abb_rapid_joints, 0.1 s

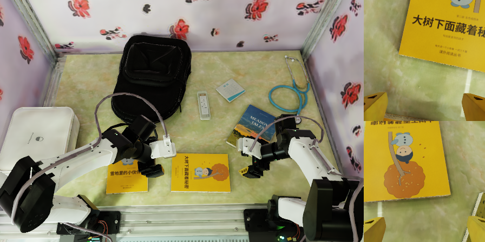R joints -3 69 35 -51 -41 -87, 187 -208 77, 11 65 -75, 99 -11 6, 76. L joints -43 77 44 -32 16 36, 191 76 71, 11 -46 -88, -99 -16 -4, 69. Camera -167 6 942, 51 -1 -86, -2 -100 0
T_ROB_R: MoveAbsJ [-3.3,68.9,35.0,-50.8,-41.3,-86.7], vmax, fine, tool0;
T_ROB_R: g_MoveTo 76.2;
T_ROB_L: MoveAbsJ [-42.8,77.4,43.6,-32.1,16.0,36.4], vmax, fine, tool0;
T_ROB_L: g_MoveTo 69.0;

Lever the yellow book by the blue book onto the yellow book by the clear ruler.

T_ROB_R: MoveAbsJ [-2.0,69.3,35.4,-56.5,-42.3,-90.1], vmax, fine, tool0;
T_ROB_R: g_MoveTo 75.0;
T_ROB_L: MoveAbsJ [-44.1,79.6,46.8,-35.2,18.3,38.8], vmax, fine, tool0;
T_ROB_L: g_MoveTo 67.9;
